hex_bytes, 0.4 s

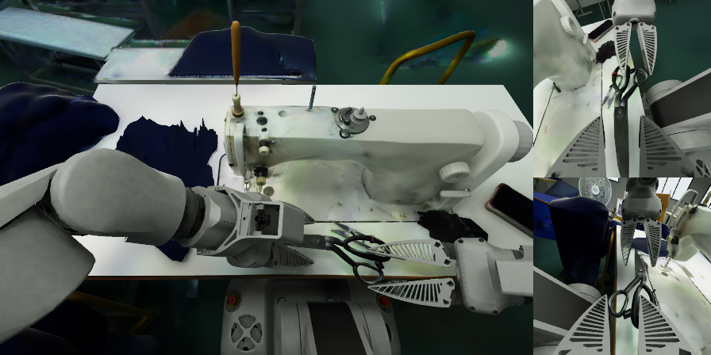R 190 466 96, -84 51 16, 4 -23 97, 49. L 70 454 141, 65 75 11, -9 22 -97, 60. Camera 531, 0 86 51, 100 0 0

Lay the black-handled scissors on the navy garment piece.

800800800800800800F127F87FC84F800800800813
